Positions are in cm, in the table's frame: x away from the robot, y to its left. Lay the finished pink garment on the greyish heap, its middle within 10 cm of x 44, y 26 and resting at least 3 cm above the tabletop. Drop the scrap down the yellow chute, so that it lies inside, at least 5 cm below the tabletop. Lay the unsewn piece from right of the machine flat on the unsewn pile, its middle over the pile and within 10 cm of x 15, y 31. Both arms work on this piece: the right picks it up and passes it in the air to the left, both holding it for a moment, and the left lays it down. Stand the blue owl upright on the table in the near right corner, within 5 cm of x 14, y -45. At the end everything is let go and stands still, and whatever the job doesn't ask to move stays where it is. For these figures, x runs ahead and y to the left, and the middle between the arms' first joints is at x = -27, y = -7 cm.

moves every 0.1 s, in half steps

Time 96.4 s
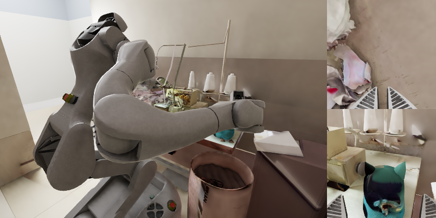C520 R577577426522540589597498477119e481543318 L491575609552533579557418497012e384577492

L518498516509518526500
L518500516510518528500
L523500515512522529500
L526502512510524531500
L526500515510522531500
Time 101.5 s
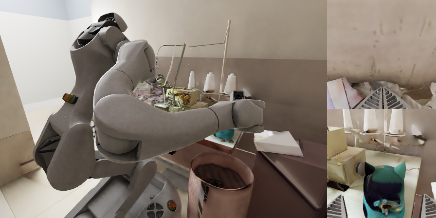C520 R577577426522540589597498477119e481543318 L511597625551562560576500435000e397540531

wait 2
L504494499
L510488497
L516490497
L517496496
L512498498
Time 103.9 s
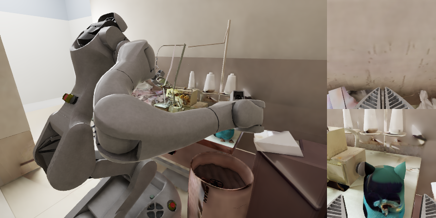C520 R577577426522540589597498477119e481543318 L511586622551560561577500436008e394540531

L451444444506500498527
L446450435506502495520
L442458431507502496529
L442458431506502498521
L444456430506502498530
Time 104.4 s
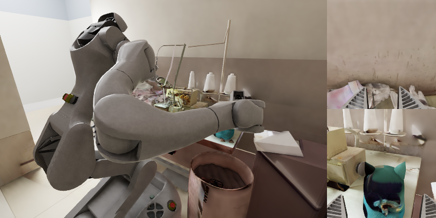C520 R577577426522540589597498477119e481543318 L498569607555553565577499436053e378544524

L441456432507502496521
L464482454504502499511
L489506478
L501502494
hold
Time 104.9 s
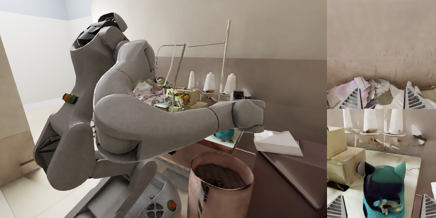C520 R577577426522540589597498477119e481543318 L492566600555550566577500436069e370545519

hold
hold
hold
hold
hold
hold
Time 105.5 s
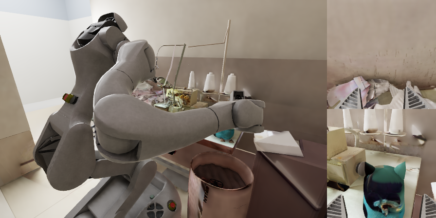C520 R577577426522540589597498477119e481543318 L492566600556551566576500436069e370545519

hold
hold
hold
hold
hold
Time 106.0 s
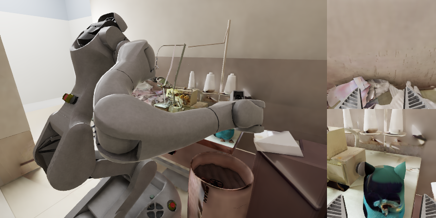C520 R577577426522540589597498477119e481543318 L493566600556551566576500436069e370545519

hold
hold
hold
hold
hold
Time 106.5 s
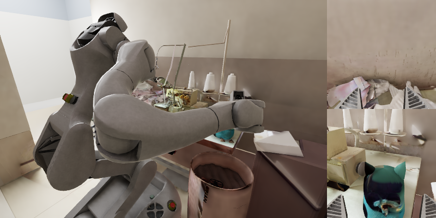C520 R577577426522540589597498477119e481543318 L493566600556551566576500436069e370545519

done
